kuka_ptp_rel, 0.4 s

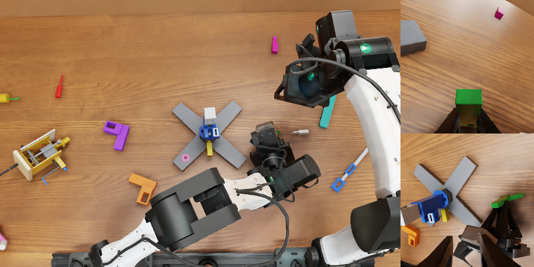R joints 5 98 97 -77 -21 17, 349 -157 234, 18 37 -91, -9 -91 -39, 24. L joints -66 131 77 5 -53 -68, 324 -158 45, 89 -5 -46, 15 -91 39, 15. Camera 21 36 913, 34 -1 -94, -2 -100 0

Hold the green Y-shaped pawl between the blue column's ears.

R: GRIP(24.1)
L: PTP_REL {A1 0.00, A2 0.82, A3 -0.37, A4 1.21, A5 0.42, A6 0.29}
L: GRIP(0.0)
